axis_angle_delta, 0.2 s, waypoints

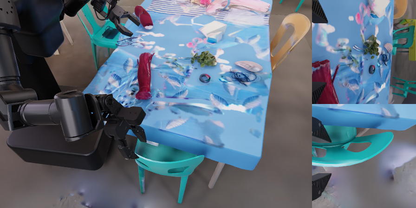R 514 -447 94, 42 -2 -91, -23 -97 -9, 63. L 373 228 155, 81 -13 -57, -15 -99 2, 108. Camera 653 -825 817, -12 63 -76, 99 16 -2

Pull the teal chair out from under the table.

right position: 1.0 -0.1 -2.5; rotation: 0.09 0.91 -0.40 0.1; gripper: 6.2
